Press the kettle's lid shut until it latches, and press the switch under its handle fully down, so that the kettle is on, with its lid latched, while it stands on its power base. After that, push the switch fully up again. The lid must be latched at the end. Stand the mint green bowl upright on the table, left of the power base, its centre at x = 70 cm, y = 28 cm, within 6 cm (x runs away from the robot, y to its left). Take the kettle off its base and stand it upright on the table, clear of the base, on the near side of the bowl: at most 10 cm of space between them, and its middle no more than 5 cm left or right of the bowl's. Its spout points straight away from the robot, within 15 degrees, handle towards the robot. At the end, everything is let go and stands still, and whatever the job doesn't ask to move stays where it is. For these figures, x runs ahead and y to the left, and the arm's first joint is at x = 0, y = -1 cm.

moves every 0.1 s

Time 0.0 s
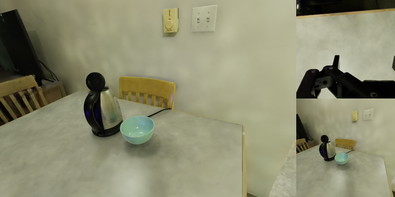C526 R350535353467594497422475558087e354435242

R512500504502498498460
R524499508504497496460
R547499516509494492460
R566498522512491489460
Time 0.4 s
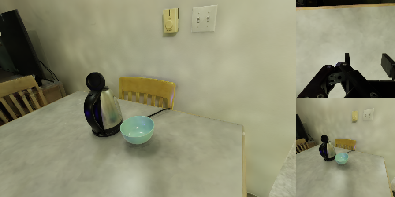C526 R357535355471596501420475554051e355435242

R577498526514490487460
R582497528514489486460
R582497530515488485467
R581497531515488485482
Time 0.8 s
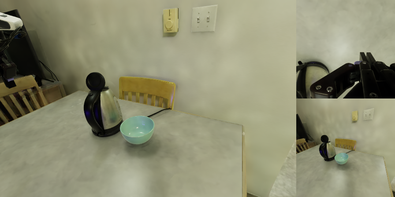C526 R381534363484598515412479542003e357435244

R580497531515488485493
R580497530514488485500
R580496530514488485500
R580496530513488485500
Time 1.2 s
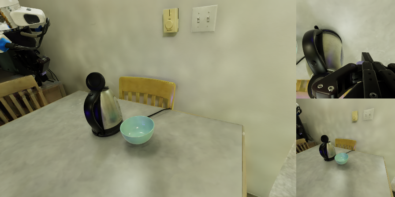C526 R405534372496595530405487529000e361435249

R573496528512489486500
R566497527511490487500
R552497523509492490500
R541496521508494493500
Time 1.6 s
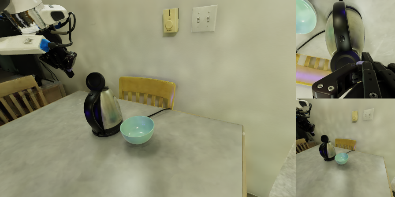C526 R424534378505591540402498519000e365436255

R527496516506496496500
R518495513505497497500
R510495509503498499500
R505495507503498500500
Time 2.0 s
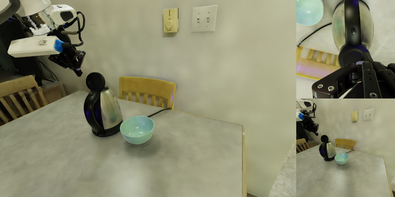C526 R430534380507590543401500516000e367436258

R503495506
R503496505
R503496504
R503496504
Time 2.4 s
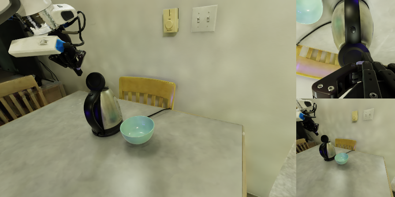C526 R430533381507590544401500515000e367436258

R503497504
R502498503
R501500502
hold
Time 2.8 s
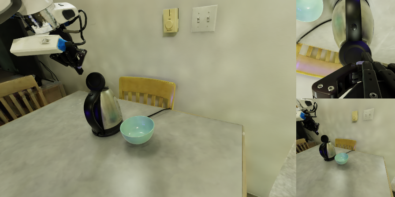C526 R430533381506589545401499515000e367437259

hold
hold
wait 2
R504507513498501500500
R509515526496501500500
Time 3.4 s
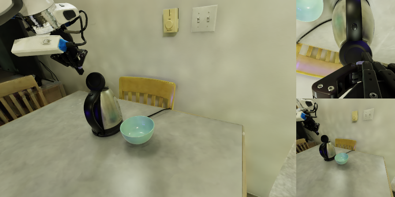C526 R431533382506589545401500515000e368437261

R513524540494501500500
R514531550492501501500
R512532553491501501500
R510529552491501501500
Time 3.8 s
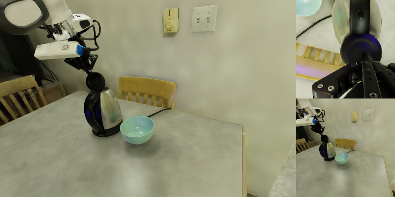C526 R434541395506591541401500514000e374442274

R507528547491502501500
R505528542491502501500
R504530530492502501500
R503532520492502501500
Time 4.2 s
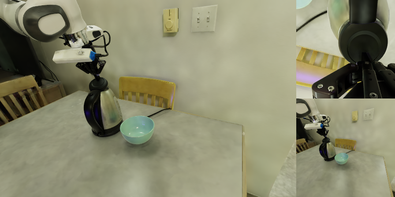C526 R436550407504594535401499514000e378449287

R503526510494502500500
R502519503495502500500
R501511499496502499500
R500507497497502499500
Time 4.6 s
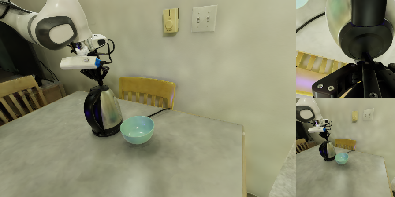C526 R436556409503594533401498514000e380453292

R499505497497502499500
R499507497497502499500
R499506497497502499500
R500504497498502499500
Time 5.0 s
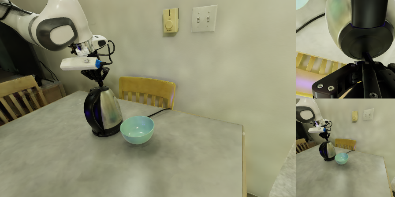C526 R436557409503595532401498514000e380453292

R500504497498502499500
R499504497498502499500
R499504497498502499500
R500504497498502499500
R499504497498502499500
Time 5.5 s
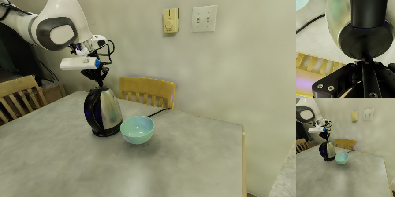C526 R436557409504595532401499515000e380453292

R499504497
R499504497
R499504497
R499504497
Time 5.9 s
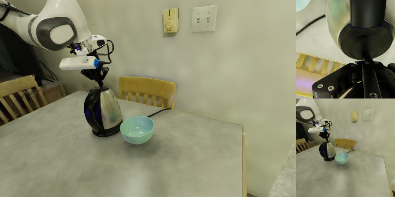C526 R436557409505595531401500516000e381453292

R499504497
R499504497
R503488493
R507472490499501501500
R519462477497510504540
R531452466496519506540
R540457458496526508540
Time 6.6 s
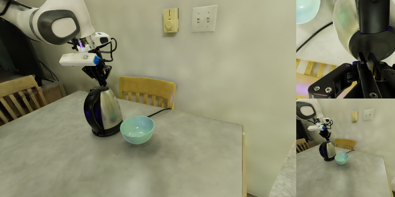C526 R440555405504596527403497524012e381452290

R543467456496529509532
R545485453496531510520
R546500452496531510508
R547514453497529510500
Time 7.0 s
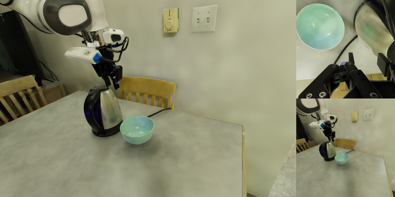C526 R455552389503598519416492554044e384451286

R547524455498526509500
R545535459500522508500
R544540461500519507500
R542540466501517506500
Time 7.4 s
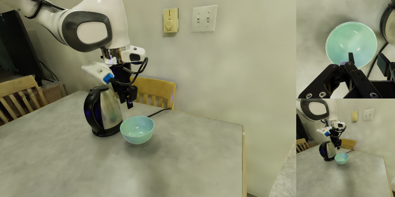C526 R472567370498599512435490575044e392455288

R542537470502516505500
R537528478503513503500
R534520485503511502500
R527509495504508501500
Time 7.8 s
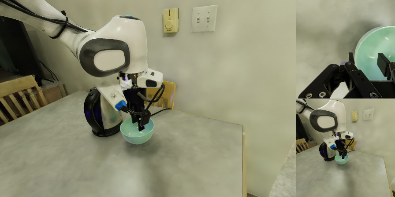C526 R481581358495599510446489584044e399461289

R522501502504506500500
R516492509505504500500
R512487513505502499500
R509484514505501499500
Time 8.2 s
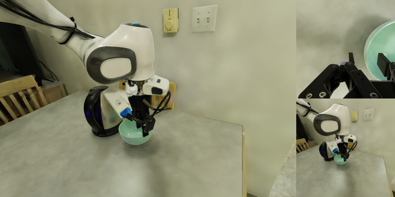C526 R484585356495599510449489585044e401463290

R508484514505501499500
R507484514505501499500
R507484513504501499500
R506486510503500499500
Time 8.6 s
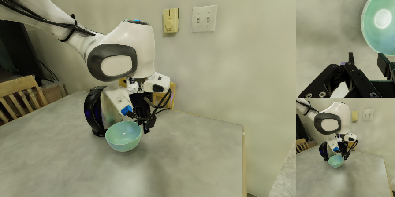C526 R486582358495599512450487586044e401463290

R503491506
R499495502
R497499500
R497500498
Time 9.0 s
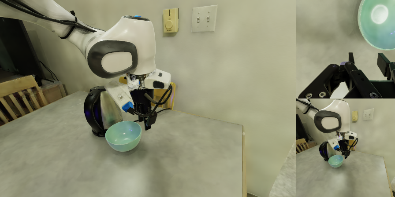C526 R486581360496599514450486586044e401463291

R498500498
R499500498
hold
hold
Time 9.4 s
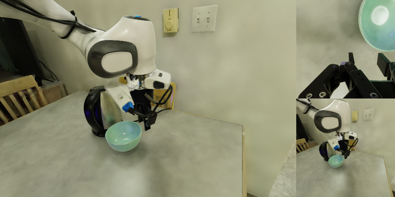C526 R486581359495599513449486585044e400463290

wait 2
R487502492
R474504484
R463510478
R456512474
R462517479
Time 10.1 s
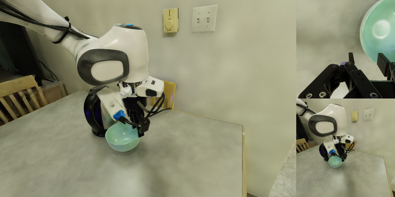C526 R479586355494599512450487585044e398460290

R470522486
R481527494
R488531500
R494530503
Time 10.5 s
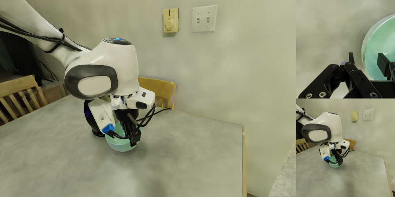C526 R472593352494599512450486585044e397460290

R498529505
R500521505
R501513504
R503506505
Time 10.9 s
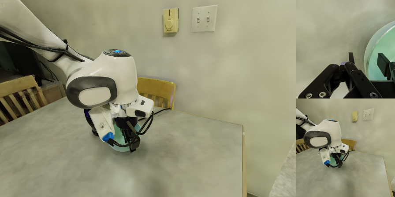C526 R471599352494599512450487585044e398462292

R503502505
R503501505
R503501505
R502501504
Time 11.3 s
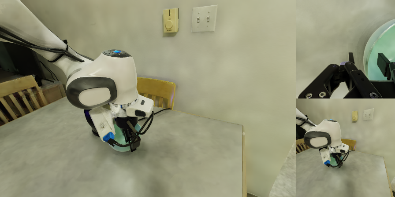C526 R472599353495599513450487585044e398462292

R501502503
R501502501
hold
hold
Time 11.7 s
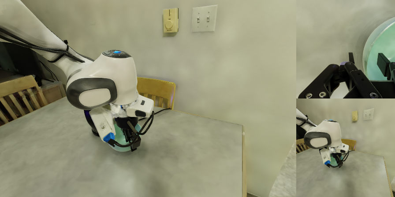C526 R472599353495599514450486585044e399462291

hold
R500501500500500500460
R500500500500500500460
R500500500500500500460
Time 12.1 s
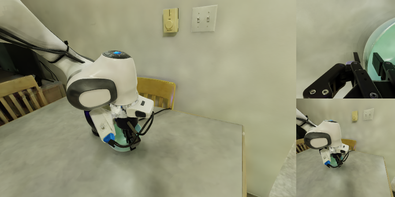C526 R472599353495599513450486585029e399463292

R500499500500500500471
R500499500500500500486
R500500500500500500495
R500500500500500500495
R500500500500500500495
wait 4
R500487499
R500474499
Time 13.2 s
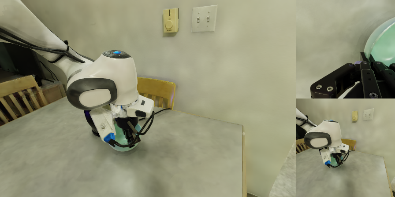C526 R472599354496599514449486585005e399462291

R501463494
R500453488
R498454484
R496459482
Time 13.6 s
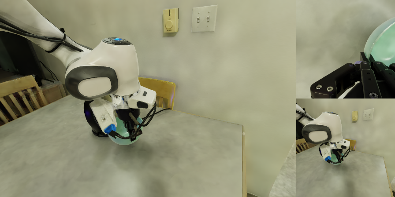C526 R475590354496599516450484585005e397459289

R493471483
R491483484497500500495
R491490485497500500495
R491493486497499500495
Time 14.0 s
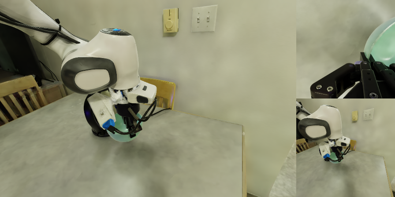C526 R475586353496599516450484585005e396457286

R492492488497499500495
R493491489497499500495
R494490491
R494491493
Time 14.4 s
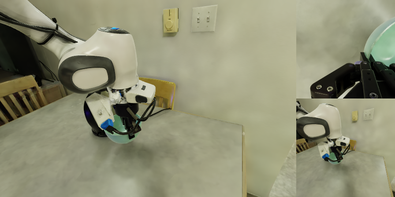C526 R474585350496599514449486585005e395456286

R495494496
R497498499
hold
R501503501
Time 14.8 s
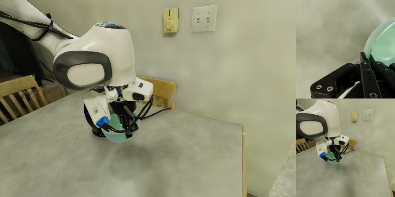C526 R472583349495599514449486585005e394454284

R502503501
R503503501
R503502501
R503502502
R503502502
R503502502
R503502502
R503486502
R503469502500501500495
R502442502500502500495
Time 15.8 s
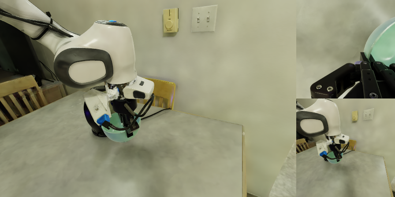C526 R473581349496599513450487585005e393453283

R499419502501503500495
R493404504502503500495
R487398505502503500495
R477402511502504501495
